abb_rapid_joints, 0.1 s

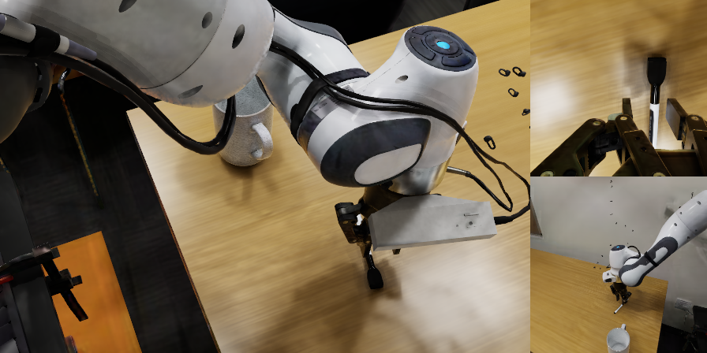R joints -21 36 11 -106 -14 139 -73, 620 -114 37, -4 -3 -100, -95 32 3, 38. Camera 288 -441 798, 26 53 -81, 90 -44 0
MoveAbsJ [-20.6,36.1,11.2,-106.1,-14.0,139.0,-72.8], vmax, fine, tool0;
g_MoveTo 38.3;

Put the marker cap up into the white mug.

MoveAbsJ [-39.2,35.1,23.8,-111.9,3.1,143.9,-95.2], vmax, fine, tool0;
g_MoveTo 38.4;
